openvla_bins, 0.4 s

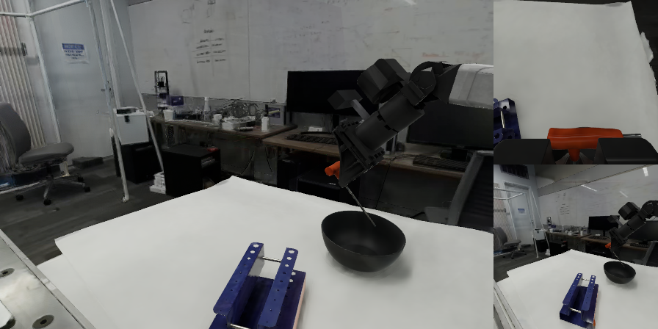R 206 36 630, -54 57 62, 64 -20 74, 9. Camera 416, -2 -95 -32

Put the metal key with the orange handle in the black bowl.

127 157 139 115 133 115 0
